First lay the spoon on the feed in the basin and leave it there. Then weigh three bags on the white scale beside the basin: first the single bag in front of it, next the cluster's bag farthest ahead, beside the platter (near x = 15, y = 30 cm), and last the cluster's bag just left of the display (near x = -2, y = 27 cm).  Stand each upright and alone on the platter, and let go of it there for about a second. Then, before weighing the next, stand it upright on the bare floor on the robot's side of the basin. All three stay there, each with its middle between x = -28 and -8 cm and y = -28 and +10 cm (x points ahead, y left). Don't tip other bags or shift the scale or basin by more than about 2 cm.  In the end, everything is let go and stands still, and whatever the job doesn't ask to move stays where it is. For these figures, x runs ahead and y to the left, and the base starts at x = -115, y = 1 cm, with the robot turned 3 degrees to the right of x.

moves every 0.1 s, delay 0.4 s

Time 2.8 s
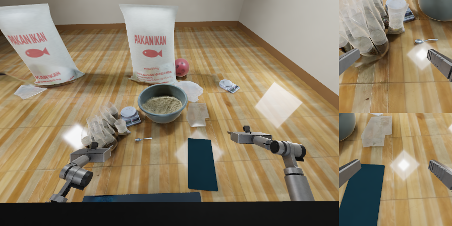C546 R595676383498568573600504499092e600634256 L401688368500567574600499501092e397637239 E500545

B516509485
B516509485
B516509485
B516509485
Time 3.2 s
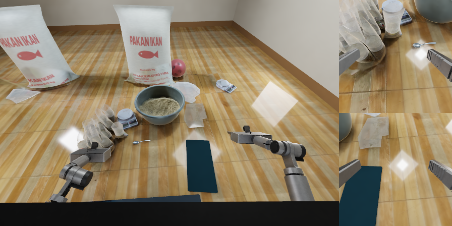C546 R595676380498568573600504498092e599634253 L401687367500567574600499501092e396636237 E500545

B516509485
B516509485
B516508485
B516508485
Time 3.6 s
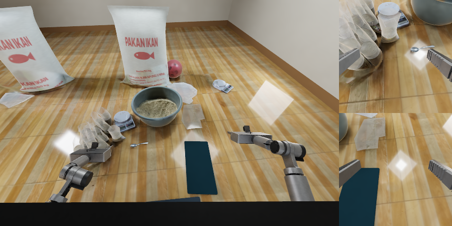C546 R601677381497568573600504500092e607635254 L407688366500567574600499502092e404637236 E500545

B516508485
B516509485
B516509485
B516509485
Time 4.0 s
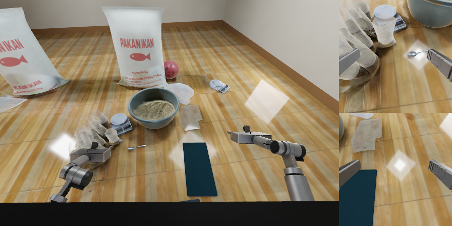C546 R596675379498568573600504499092e600633252 L402686365500567574600499501092e397635236 E500545

B516509485
B516509485
B516509485
B516509485
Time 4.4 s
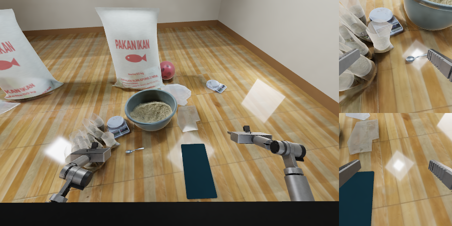C546 R598677384498568573600504498092e602635258 L404689371501567574600499500092e399638242 E500545

B516509485
B516509485
B516509485
B516509485
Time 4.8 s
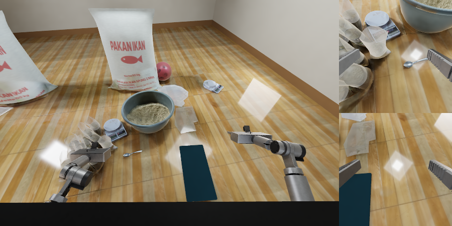C547 R599678379498568573600504499092e603636252 L405690364500567574600499501092e400639235 E500545

B516509485
B516509485
B516509485
B516509485
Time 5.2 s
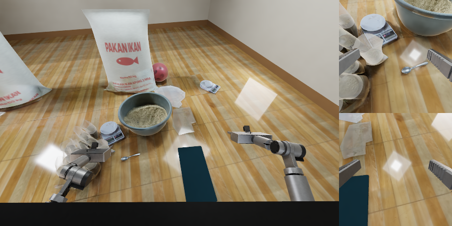C545 R598675380498568573600504498092e602633253 L404686367501567574600499500092e398635238 E500545

B516509485
B516509485
B516509485
B516509485
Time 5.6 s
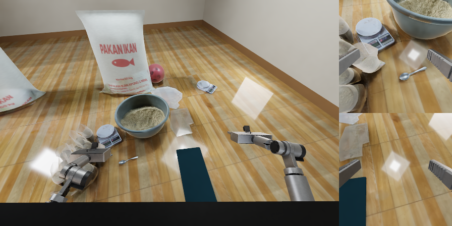C546 R597676379498568573600504499092e601634252 L403687365500567574600499501092e398636236 E500545

B516509485
B516509485
B516509485
B516509485
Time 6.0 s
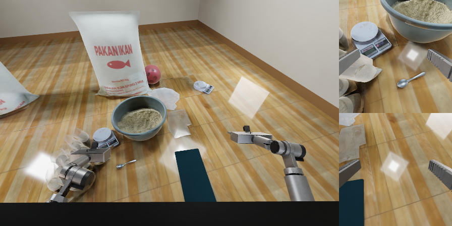C546 R598677380497568573600504500092e604635253 L404689364499567574600499502092e401638235 E500545

B516509485
B516509485
B516509485
B516508485
